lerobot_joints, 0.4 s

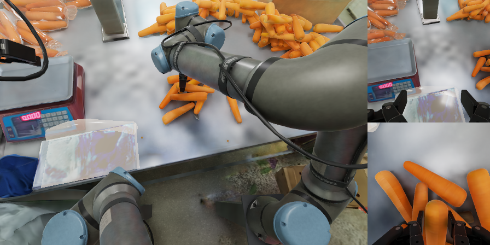R joints -55 -122 -88 -73 102 -51, 541 -10 74, -27 7 -96, 96 -9 -27, 40. L joints -46 -54 -110 -85 73 41, 373 364 431, 47 1 -88, 0 -100 -1, 87. Camera 76 1 752, 39 -1 -92, -3 -100 0
{"right_j1.pos": -54.6, "right_j2.pos": -121.6, "right_j3.pos": -87.9, "right_j4.pos": -72.5, "right_j5.pos": 101.9, "right_j6.pos": -50.6, "right_grip.pos": 46, "left_j1.pos": -45.7, "left_j2.pos": -54.0, "left_j3.pos": -109.9, "left_j4.pos": -85.3, "left_j5.pos": 72.7, "left_j6.pos": 41.1, "left_grip.pos": 100}

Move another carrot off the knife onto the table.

{"right_j1.pos": -55.9, "right_j2.pos": -113.8, "right_j3.pos": -83.7, "right_j4.pos": -82.7, "right_j5.pos": 101.6, "right_j6.pos": -43.4, "right_grip.pos": 1, "left_j1.pos": -45.7, "left_j2.pos": -54.0, "left_j3.pos": -109.9, "left_j4.pos": -85.3, "left_j5.pos": 72.7, "left_j6.pos": 41.1, "left_grip.pos": 100}
